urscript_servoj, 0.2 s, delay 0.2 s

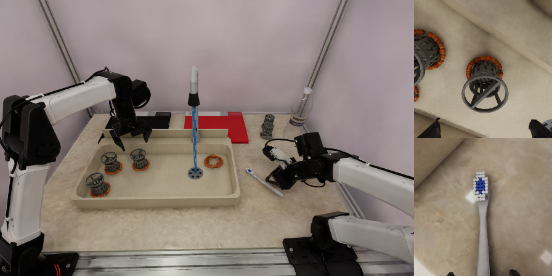R joints 8 55 25 -28 -18 -26, 228 -314 65, 46 38 -80, 63 -77 0, 36. L joints -32 124 118 -84 0 -63, 354 180 130, 1 0 -100, 51 -86 0, 77. Camera -199 -35 638, 75 -7 -66, -7 -100 2
servoj([0.1360, 0.9592, 0.4440, -0.4845, -0.3209, -0.4577]) # right
rq_move(155) # right
servoj([-0.5548, 2.1582, 2.0562, -1.4641, -0.0042, -1.0910]) # left
rq_move(40) # left

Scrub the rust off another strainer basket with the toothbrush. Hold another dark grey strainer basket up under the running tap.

servoj([0.3201, 0.9037, 0.2971, -0.2935, -0.0648, -0.3962]) # right
rq_move(166) # right
servoj([-0.5537, 2.1382, 1.8728, -1.2995, -0.0035, -1.0876]) # left
rq_move(38) # left
